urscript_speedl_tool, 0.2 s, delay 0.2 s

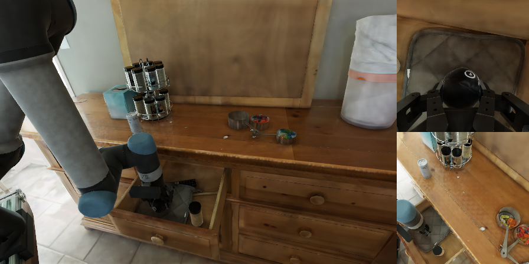R -199 600 470, -1 100 0, -99 -1 11, 45. Camera 405, -5 53 85, 100 9 0

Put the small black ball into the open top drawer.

speedl(in_tool([0.001, 0.002, 0.000, 0.00, 0.00, 0.00]), a=5)
rq_move(239)
